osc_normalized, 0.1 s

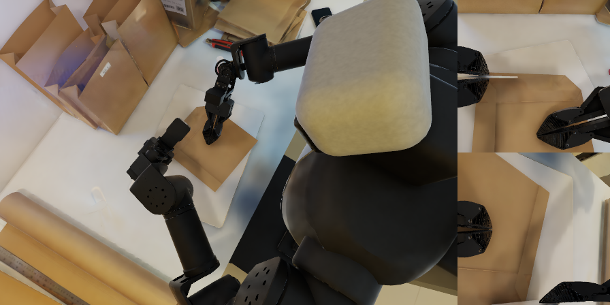R 362 -30 16, -12 71 -69, 98 18 1, 0. L 462 65 72, 29 -41 -87, -93 9 -35, 2. Camera 137 197 949, 15 -24 -96, -84 -54 0

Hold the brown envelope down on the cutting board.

[0.000, 0.000, 0.000, 0.000, 0.000, 0.000, 1.00, -0.024, 0.005, -0.004, 0.000, 0.000, 0.000, 1.00]
